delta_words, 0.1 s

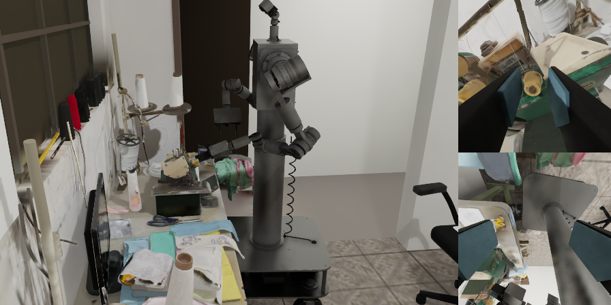R -6 685 2170, 5 94 -34, 99 0 15, 81. L -139 667 1743, -93 36 -8, 9 45 89, 27. Base. Camera 841, 0 34 94, 100 0 0

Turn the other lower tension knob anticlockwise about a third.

R right 0 open 1 L right 8 up 2 away 1 tipaway 0 close 1 B500500500
